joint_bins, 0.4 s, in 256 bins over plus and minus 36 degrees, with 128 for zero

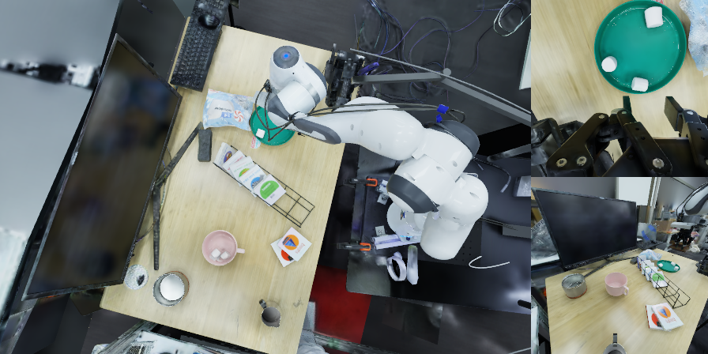R joints -17 22 -18 -109 9 129 74, 517 -346 183, -2 0 -100, 91 -41 -2, 44. Camera 526 93 1406, 1 -13 -99, -99 -12 0

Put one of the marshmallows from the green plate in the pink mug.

124 146 131 128 135 146 124 125
